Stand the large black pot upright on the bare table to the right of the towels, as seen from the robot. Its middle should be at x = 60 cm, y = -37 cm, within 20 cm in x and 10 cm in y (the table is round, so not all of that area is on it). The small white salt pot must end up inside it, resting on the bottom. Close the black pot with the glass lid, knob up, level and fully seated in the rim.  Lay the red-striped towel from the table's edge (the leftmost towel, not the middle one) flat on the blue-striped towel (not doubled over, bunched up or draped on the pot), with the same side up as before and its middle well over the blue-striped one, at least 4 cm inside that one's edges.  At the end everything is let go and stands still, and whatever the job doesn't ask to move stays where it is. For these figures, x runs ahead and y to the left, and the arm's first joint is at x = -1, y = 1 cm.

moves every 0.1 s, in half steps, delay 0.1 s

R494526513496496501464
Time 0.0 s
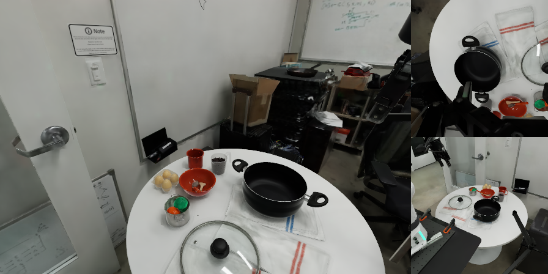C527 R578531333507595530425525439087e675425269

R487552528494492501464
R486558532492492501468
R486572544492488499478
R482578551492486499487
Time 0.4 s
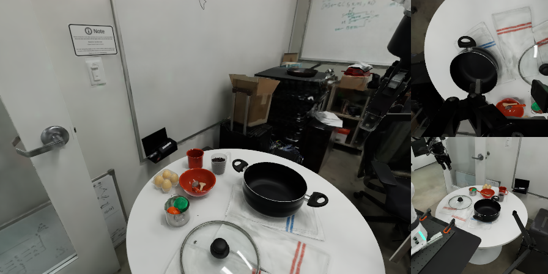C527 R576536335506596527426523437059e672425272

R481584553492484499500
R479590555490484499500
R477590555490484499500
R475590556490484499500
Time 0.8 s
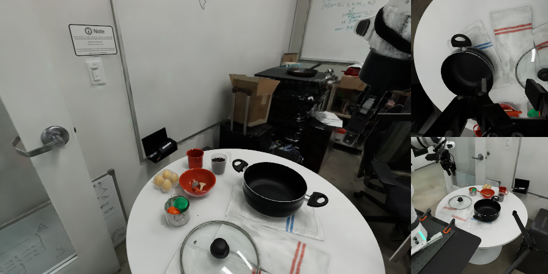C527 R574548341505597523430520432051e663424281

R471588558490482499500
R467588559488482500500
R467588559488482502500
R466588561490484501500
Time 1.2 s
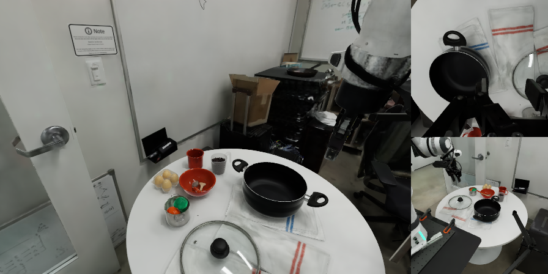C527 R572561347503598518435516426051e652425294

R468590561490484501500
R467590559490484501500
R467590559490482501500
R468590561490482501500
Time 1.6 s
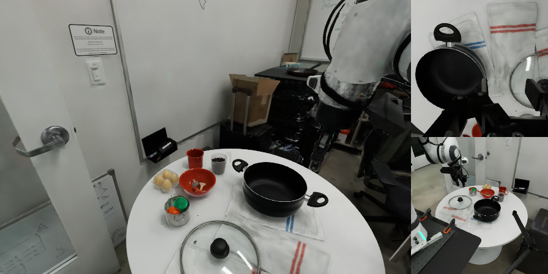C527 R569574354502599512440511421051e643430307

R468590561490482501500
R468592563490482501500
R466592563490482501500
R466594563492482501500
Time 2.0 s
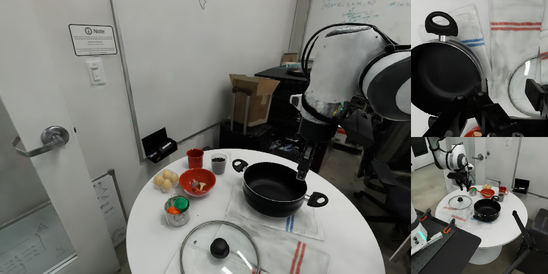C527 R566586361502600506445506416051e636438319

R466594563492484503500
R468594563494486503500
R469588558494488503500
R476568549496490503500
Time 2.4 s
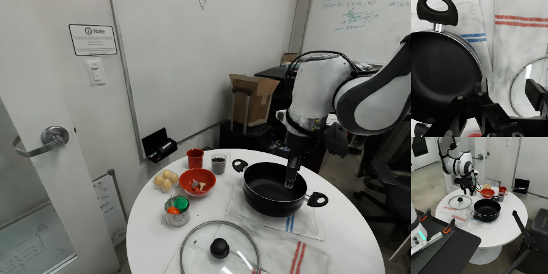C527 R563599367501600501450501413051e630448330

R477558543500492502500
R479548541502494502500
R481540537502494502500
R482536535502494502500
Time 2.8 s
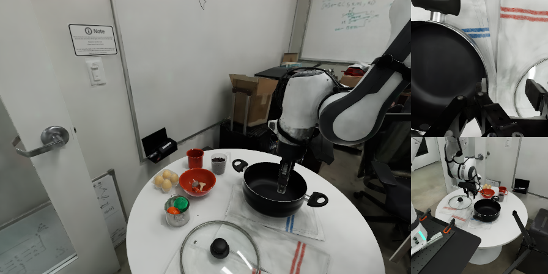C527 R561608372501600498452499412051e627456337

R486530530504494501500
R489526528504496501500
R491522525504496501500
R491520525504496499500
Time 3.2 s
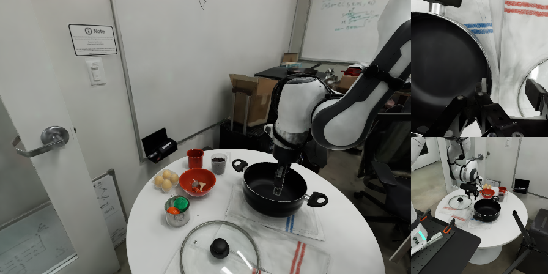C527 R559612374501600498452499412051e625460339

R491520523504494499500
R491520523504494499500
R495514521504494499500
R496510517504496499500
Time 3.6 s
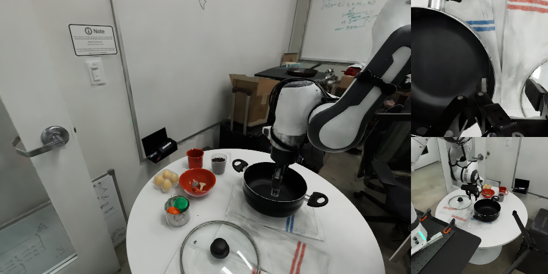C527 R558615376500600498452498412051e624463340

R496504515504496499500
R498502514504496499500
R498500512504496499500
R498500512504496499500
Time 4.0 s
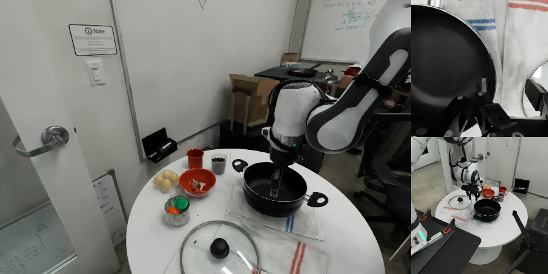C527 R558615376500600498452498412051e624464341

R499502510
R499502506
R499502504
hold
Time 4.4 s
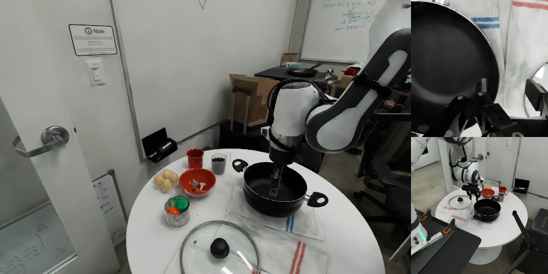C527 R558616377501600499453500411051e623464341

hold
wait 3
R493528505
R483556510
R478576515
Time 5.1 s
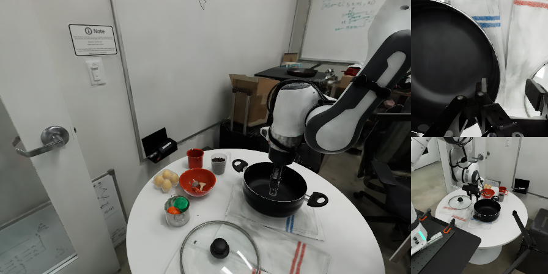C527 R558617378501600500454500411051e623465341

R477568513
R483566510
R487556508
R491548507
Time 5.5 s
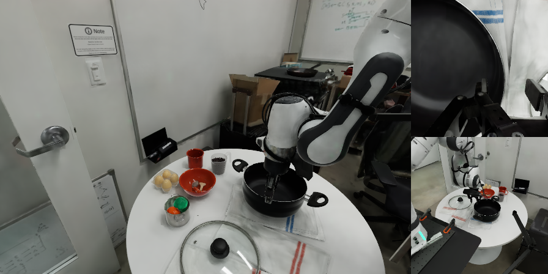C527 R556627379501600499454500411051e619473343

R493542505
R494534503
R494528503
R494524503
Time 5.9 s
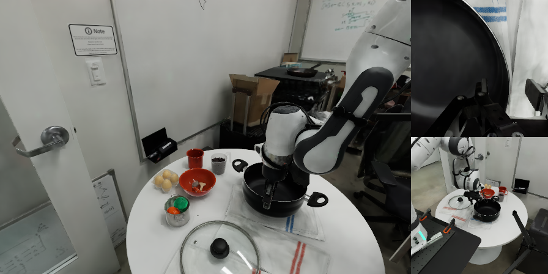C527 R555633379501600499454500411051e618479345

R496520503
R496520503
R496520503
R496514503
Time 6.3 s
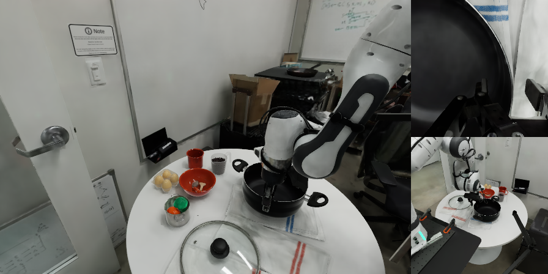C527 R555636380501600499455500411051e617482345

R496510503
R496504501
hold
hold
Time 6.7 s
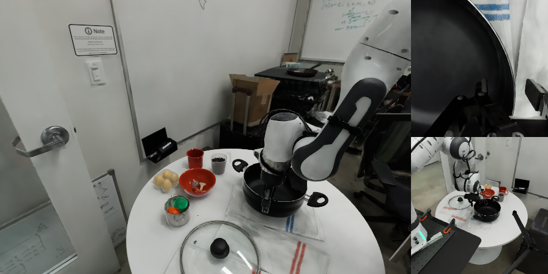C527 R555638380501600499455500411051e616483345

hold
hold
R500500500500502500460
R502500500500502500460
R502500500500502500460
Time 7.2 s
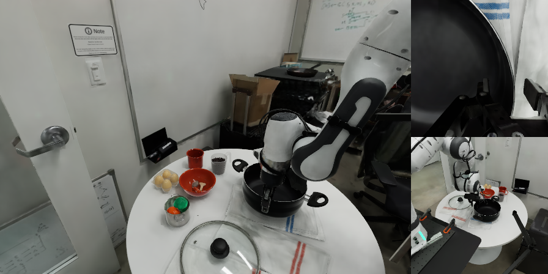C527 R555638380500600500455500411043e616483345

R500500500500502500461
R500500500500502500471
R500500500500500500480
R500500500500500500490
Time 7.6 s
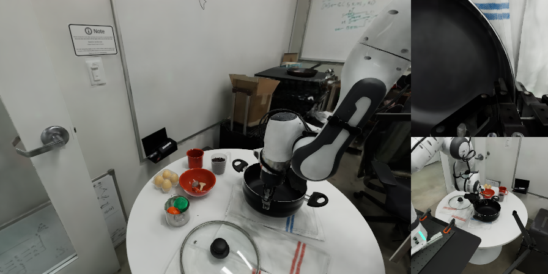C527 R555638380500600500454500411007e616483345

R500500500500500500495
R500500500500500500495
R500500500500500500495
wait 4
R505470495
R509438491
R519392489
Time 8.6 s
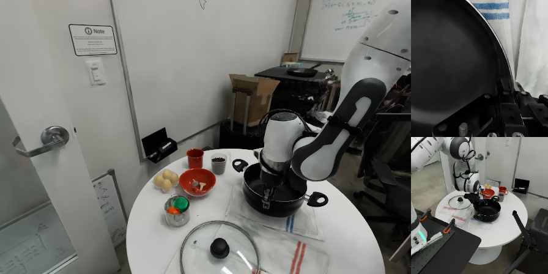C527 R555637380500600500454500411004e616482345

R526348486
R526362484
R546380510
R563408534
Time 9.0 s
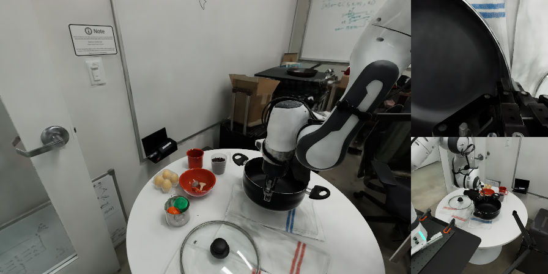C527 R554627380498600501453500412003e620475344

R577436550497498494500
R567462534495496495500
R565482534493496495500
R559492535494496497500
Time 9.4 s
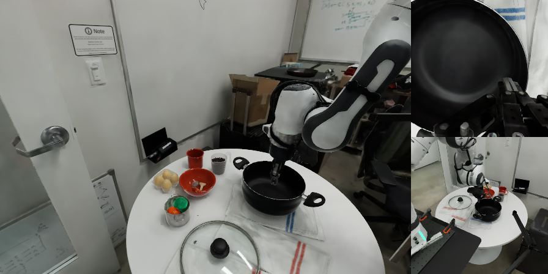C527 R562619390499600503452502412000e625468345

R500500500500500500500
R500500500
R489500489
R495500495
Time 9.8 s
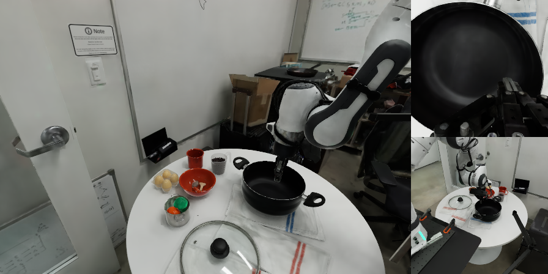C527 R565619393499600503452502412000e627468346

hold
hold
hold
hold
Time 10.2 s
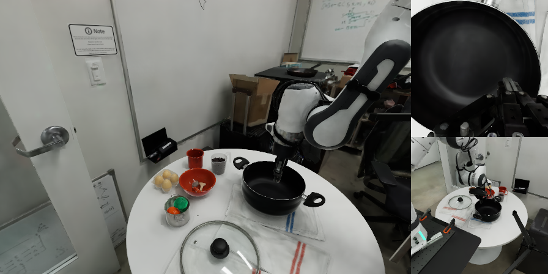C527 R565619393499600503452502412000e627468346

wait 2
R484506482498500498540
R467512466496498499540
R453516450494498497540
R442520443494498497539
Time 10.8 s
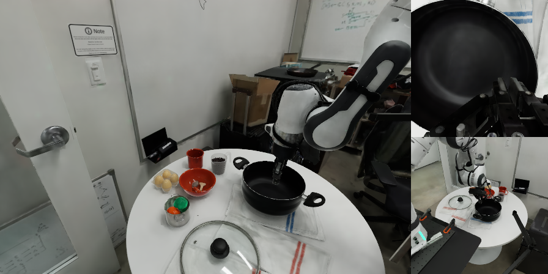C527 R563619391499600503453502412016e625469345

R447530446494498497530
R456540453494500497521
R474552471494500497512
R488558487496502497500
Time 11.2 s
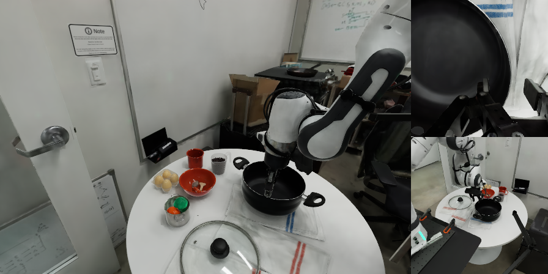C527 R555624383499600502454501411050e621472344

R496554499
R497540504
R495532507
R493526505
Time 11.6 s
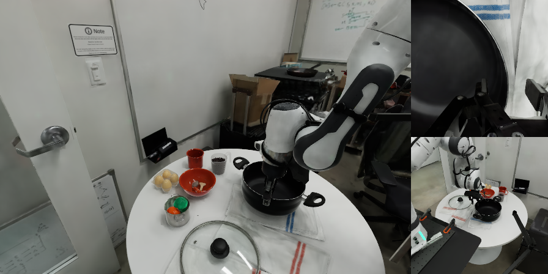C527 R555631381500600500454500411051e618478345

R493522505
R494522503
R494522503
R494522503
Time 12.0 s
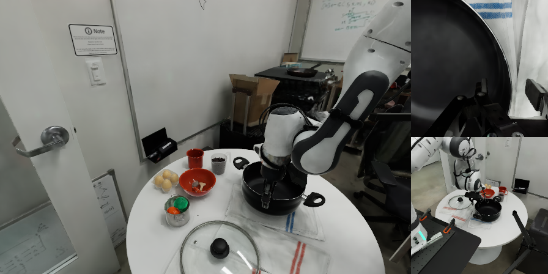C527 R555634382500600500454500411051e618481346

R494522503
R494516503
R494510503
R496506503
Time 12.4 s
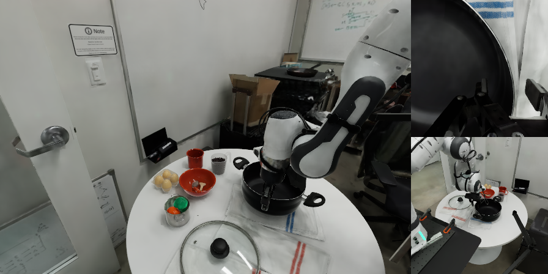C527 R555637382500600500454500411051e617483346

R496502503
hold
hold
hold
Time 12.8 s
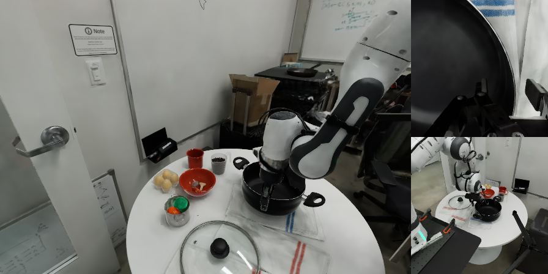C527 R554637382500600500454500411051e617484346

hold
hold
R502500500500500500460
R500500500500500500460
R500500498500500500460
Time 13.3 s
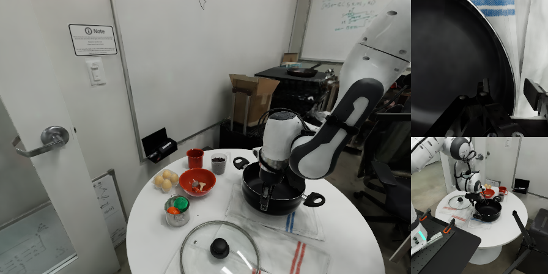C527 R554638382500600500454500411043e616484346

R500500498500500500461
R500500498500500500471
R500500500500500500481
R500500500500500500490
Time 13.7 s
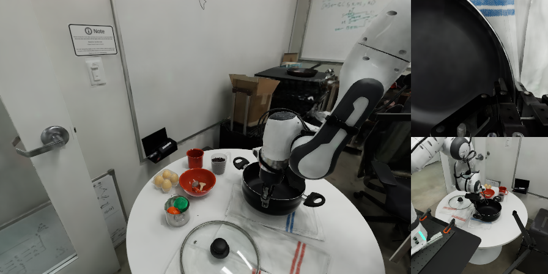C527 R554638382501600500454501411006e616484346

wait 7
R505468495
R509438493
R519392487
R526346482
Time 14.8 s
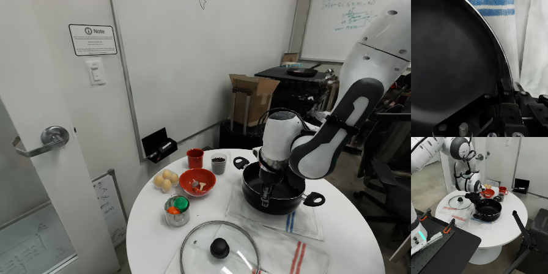C527 R554637382500600501454501411004e617482345

R526358481
R543376504
R562404528
R575426547497496494496
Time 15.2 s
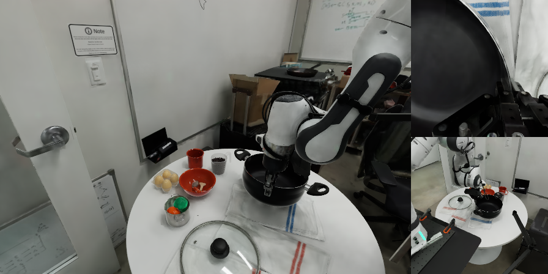C527 R556624383499600501452501412004e621473344

R576446561496496497496
R571458567496494497496
R564466570496494499496
R543466553498492498496
